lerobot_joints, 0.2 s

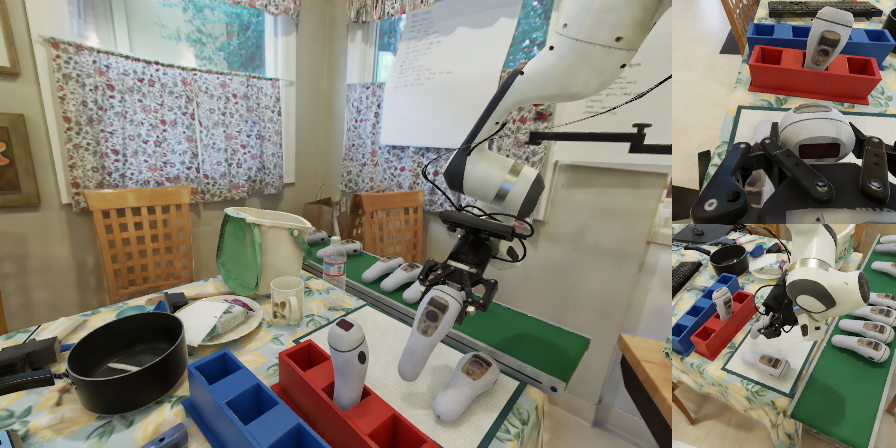R joints -1 31 -27 -129 77 112 22, 491 -64 154, 28 74 -62, 95 -32 4, 69. Camera 456 521 471, 39 -88 -27, -91 -41 4
{"j1.pos": -1.1, "j2.pos": 30.8, "j3.pos": -26.9, "j4.pos": -128.6, "j5.pos": 76.9, "j6.pos": 111.9, "j7.pos": 22.3, "grip.pos": 82}

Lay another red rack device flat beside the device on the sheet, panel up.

{"j1.pos": -2.9, "j2.pos": 35.6, "j3.pos": -26.1, "j4.pos": -123.8, "j5.pos": 78.0, "j6.pos": 109.5, "j7.pos": 23.1, "grip.pos": 35}
